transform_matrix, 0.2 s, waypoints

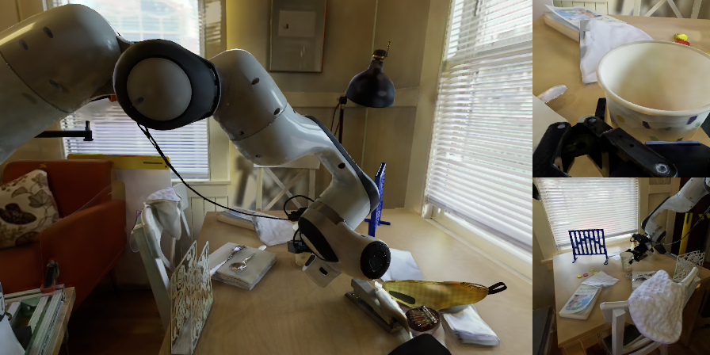R 695 173 63, 15 93 -34, 99 -15 0, 81. Camera 266 -515 440, 39 89 -23, 92 -40 2
matrix: 0.050 0.988 0.146 0.695 0.332 -0.154 0.931 0.173 0.942 0.002 -0.335 0.063; gripper: 0.081

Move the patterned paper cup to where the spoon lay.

matrix: 0.049 0.988 0.146 0.692 0.333 -0.154 0.930 0.172 0.942 0.003 -0.337 0.070
